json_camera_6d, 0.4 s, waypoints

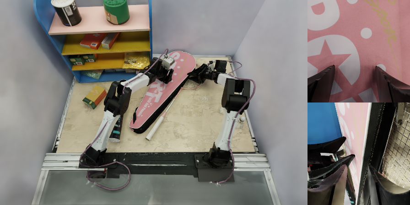R 238 -175 1105, -70 -26 67, 38 66 65, 31. L 90 -176 1130, 61 -24 75, 71 58 -40, 60. Camera 954, 0 -49 -87
{"right": {"position": [0.238, -0.175, 1.105], "rotation": [0.612, -0.704, 0.359, 0.376, 0.659, 0.651], "gripper": 0.031}, "left": {"position": [0.090, -0.176, 1.130], "rotation": [0.337, -0.782, -0.524, 0.713, 0.575, -0.401], "gripper": 0.060}}

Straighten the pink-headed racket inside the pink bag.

{"right": {"position": [0.215, -0.181, 1.103], "rotation": [0.637, -0.699, 0.325, 0.375, 0.649, 0.662], "gripper": 0.032}, "left": {"position": [0.083, -0.165, 1.133], "rotation": [0.376, -0.794, -0.478, 0.712, 0.578, -0.399], "gripper": 0.060}}
